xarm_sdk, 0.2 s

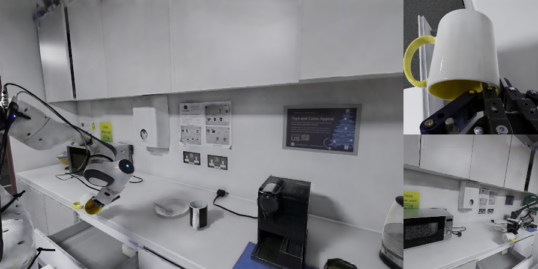R 356 175 87, 0 72 -69, 97 -16 -16, 10. Camera -100 -776 551, 80 58 -13, 58 -81 -2
arm.set_servo_cartesian([356.4, 174.6, 87.0, -166.9, -44.5, 71.3])
arm.set_gripper_position(93)

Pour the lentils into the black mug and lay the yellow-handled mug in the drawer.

arm.set_servo_cartesian([336.9, 177.5, 56.1, -172.6, -44.2, 75.9])
arm.set_gripper_position(2)
